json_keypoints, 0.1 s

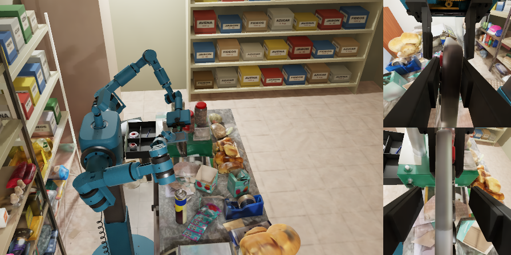R 413 57 300, 23 72 -65, 97 -14 20, 52. L 419 100 304, -6 -94 -34, -97 13 -19, 18. Camera 341 -1552 1530, 8 81 -58, 100 -9 0
{"right": {"points": [385.3, -29.5, 378.1, 378.3, 62.3, 293.2, 448.0, 52.5, 307.2]}, "left": {"points": [426.4, 212.8, 345.1, 400.2, 102.8, 300.7, 437.6, 97.6, 308.1]}}

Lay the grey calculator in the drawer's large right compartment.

{"right": {"points": [385.2, -29.5, 378.0, 378.6, 62.2, 293.0, 447.9, 52.4, 307.0]}, "left": {"points": [425.0, 233.3, 354.3, 409.1, 122.0, 311.2, 428.4, 119.3, 315.7]}}
